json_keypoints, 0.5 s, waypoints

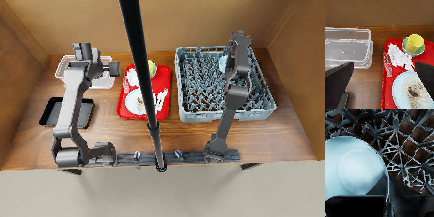R 450 -402 137, 18 -22 -96, -96 19 -22, 1. L 356 250 292, 76 0 -65, -1 -100 -1, 86. Camera -181 -22 859, 48 0 -87, -2 -100 -2
{"right": {"points": [428.2, -376.1, 252.1, 460.2, -404.1, 139.3, 439.8, -400.1, 134.6]}, "left": {"points": [265.2, 250.1, 370.0, 355.6, 196.9, 291.2, 356.4, 302.9, 291.9]}}

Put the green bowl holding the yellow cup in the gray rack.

{"right": {"points": [428.1, -375.9, 249.7, 468.9, -405.6, 139.0, 431.4, -398.3, 130.2]}, "left": {"points": [265.2, 249.9, 370.0, 355.5, 196.6, 291.3, 356.5, 302.6, 291.9]}}
